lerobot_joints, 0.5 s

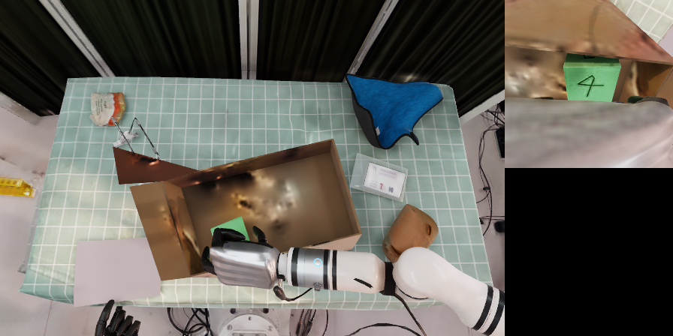R joints 56 -67 42 -104 8 -23 -156, 337 45 232, 39 17 -90, -38 92 0, 89, tips -22 76 140, -29 152 143, -35 81 90, -47 85 70, -64 83 60. L joints 4 -71 3 -108 70 37 -128, 192 335 2, 95 30 -1, -1 0 -100, 45, tips 35 89 124, 55 127 137, 46 80 79, 61 79 68, 78 78 56. Camera 301 20 844, 28 -1 -96, 3 -100 2
{"right_j1.pos": 56.2, "right_j2.pos": -67.5, "right_j3.pos": 42.2, "right_j4.pos": -103.5, "right_j5.pos": 7.7, "right_j6.pos": -23.4, "right_j7.pos": -156.1, "right_grip.pos": 84, "right_thumb_x.pos": -22.4, "right_thumb_y.pos": 75.9, "right_thumb_z.pos": 139.5, "right_index_x.pos": -29.4, "right_index_y.pos": 152.3, "right_index_z.pos": 143.3, "right_middle_x.pos": -34.6, "right_middle_y.pos": 81.1, "right_middle_z.pos": 90.3, "right_ring_x.pos": -47.2, "right_ring_y.pos": 85.4, "right_ring_z.pos": 69.6, "right_little_x.pos": -63.9, "right_little_y.pos": 82.5, "right_little_z.pos": 59.8, "left_j1.pos": 3.6, "left_j2.pos": -71.0, "left_j3.pos": 3.4, "left_j4.pos": -108.1, "left_j5.pos": 69.5, "left_j6.pos": 36.6, "left_j7.pos": -128.2, "left_grip.pos": 43, "left_thumb_x.pos": 35.3, "left_thumb_y.pos": 88.9, "left_thumb_z.pos": 124.5, "left_index_x.pos": 54.5, "left_index_y.pos": 127.2, "left_index_z.pos": 137.1, "left_middle_x.pos": 45.9, "left_middle_y.pos": 80.0, "left_middle_z.pos": 79.2, "left_ring_x.pos": 60.9, "left_ring_y.pos": 79.1, "left_ring_z.pos": 67.8, "left_little_x.pos": 78.0, "left_little_y.pos": 78.4, "left_little_z.pos": 56.3}

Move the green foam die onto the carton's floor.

{"right_j1.pos": 53.2, "right_j2.pos": -74.5, "right_j3.pos": 40.4, "right_j4.pos": -101.4, "right_j5.pos": 4.1, "right_j6.pos": -21.4, "right_j7.pos": -159.2, "right_grip.pos": 87, "right_thumb_x.pos": -22.4, "right_thumb_y.pos": 76.2, "right_thumb_z.pos": 139.4, "right_index_x.pos": -29.5, "right_index_y.pos": 152.0, "right_index_z.pos": 143.4, "right_middle_x.pos": -34.6, "right_middle_y.pos": 81.1, "right_middle_z.pos": 90.3, "right_ring_x.pos": -47.1, "right_ring_y.pos": 85.4, "right_ring_z.pos": 69.5, "right_little_x.pos": -63.9, "right_little_y.pos": 82.5, "right_little_z.pos": 59.8, "left_j1.pos": 1.6, "left_j2.pos": -70.7, "left_j3.pos": 2.4, "left_j4.pos": -108.1, "left_j5.pos": 67.4, "left_j6.pos": 35.6, "left_j7.pos": -128.4, "left_grip.pos": 0, "left_thumb_x.pos": 27.5, "left_thumb_y.pos": 98.5, "left_thumb_z.pos": 108.9, "left_index_x.pos": 51.5, "left_index_y.pos": 108.0, "left_index_z.pos": 129.9, "left_middle_x.pos": 45.9, "left_middle_y.pos": 80.0, "left_middle_z.pos": 79.2, "left_ring_x.pos": 60.9, "left_ring_y.pos": 79.1, "left_ring_z.pos": 67.8, "left_little_x.pos": 78.0, "left_little_y.pos": 78.4, "left_little_z.pos": 56.3}
